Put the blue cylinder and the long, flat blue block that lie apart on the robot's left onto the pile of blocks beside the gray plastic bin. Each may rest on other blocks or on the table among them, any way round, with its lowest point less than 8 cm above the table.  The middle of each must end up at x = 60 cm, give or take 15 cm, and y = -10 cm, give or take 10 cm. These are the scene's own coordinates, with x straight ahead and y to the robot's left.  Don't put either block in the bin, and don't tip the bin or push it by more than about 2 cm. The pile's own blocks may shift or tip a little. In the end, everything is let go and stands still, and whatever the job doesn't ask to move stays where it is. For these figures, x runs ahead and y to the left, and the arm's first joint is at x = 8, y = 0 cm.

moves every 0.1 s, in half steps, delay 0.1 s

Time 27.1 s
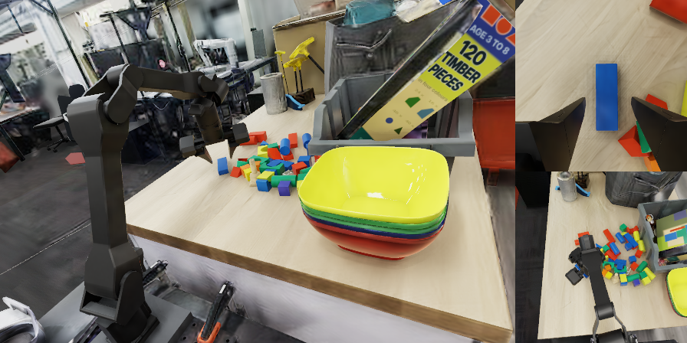C528 R455581434493593537599501516054

R499510504
R499510504
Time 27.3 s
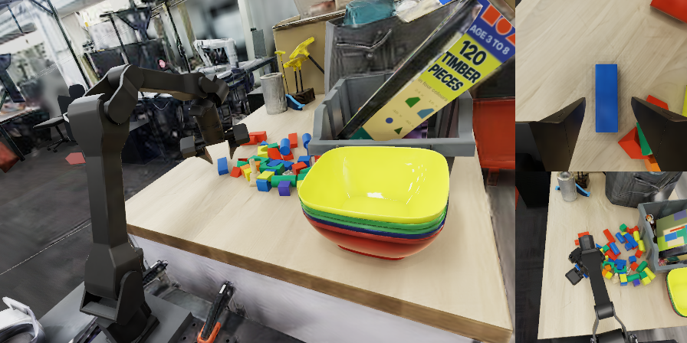C528 R455582434493593537599501516054

R500508503
R500510503
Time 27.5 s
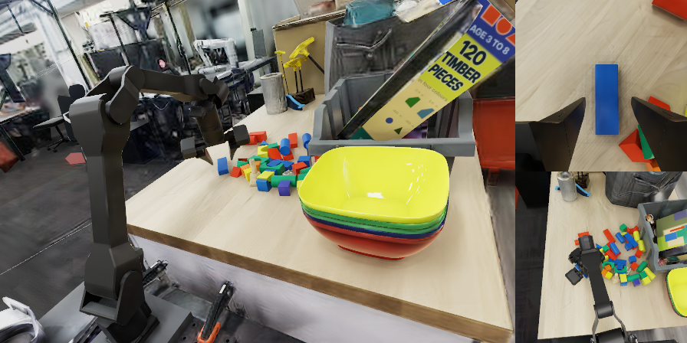C528 R455583435493593537599501516054

R498510503
R498510503
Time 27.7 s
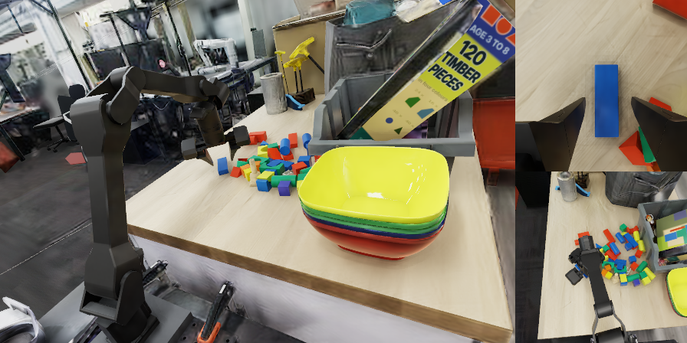C528 R455584435493593537599501516054

R498510503
R500510503
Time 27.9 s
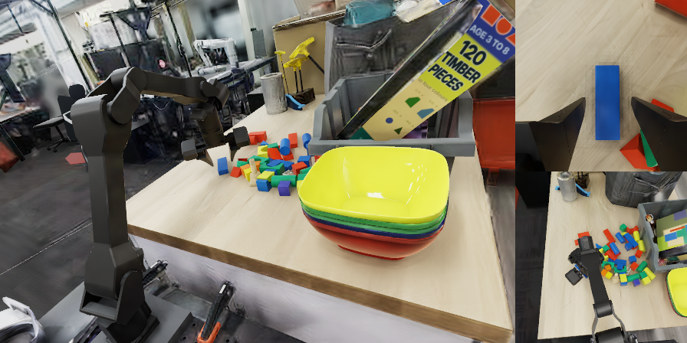C528 R455584435493593537599501516054

R499508504
R499506502
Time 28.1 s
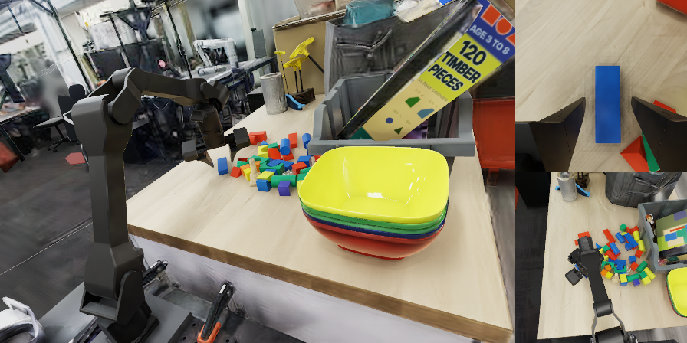C528 R455585436493593537599501516054

R499504502500502500464
R499502502500502500464
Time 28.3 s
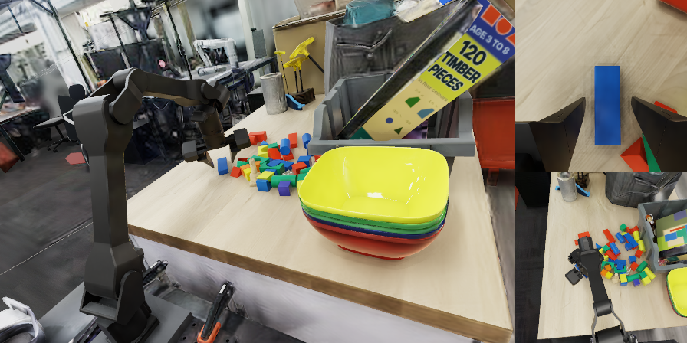C528 R455586436493593537599501516047

R500502500500500500478
R500502500500500500494
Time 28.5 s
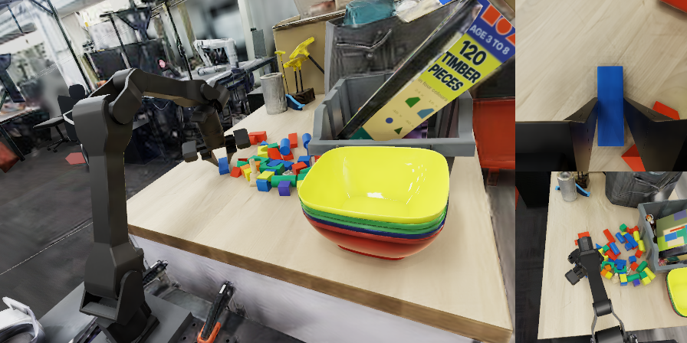C528 R455586436493593537599501515025

R498502499498500499494
R498500499500500500494
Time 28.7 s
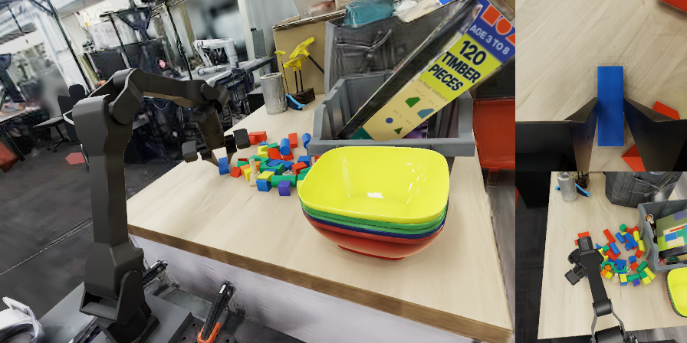C528 R455586436494593537599501515025

R500500500500500500504
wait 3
R503472500
R504444498
R518420493
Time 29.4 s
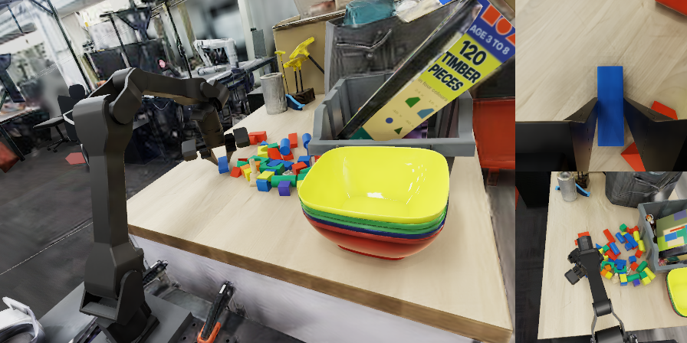C528 R455583436493593537599501515025

R530410487500504500500
R532440487
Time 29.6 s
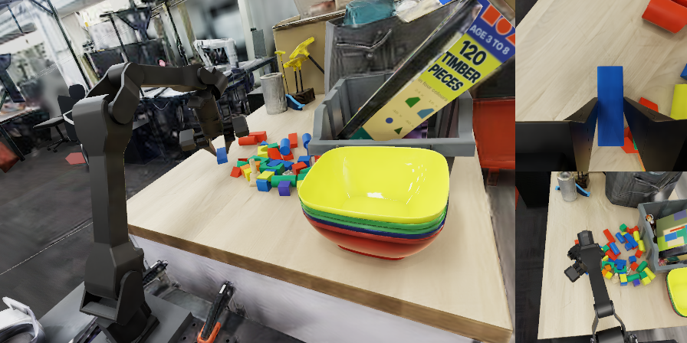C528 R457575435494593537599501515025

R528474489
R526496489500502500500
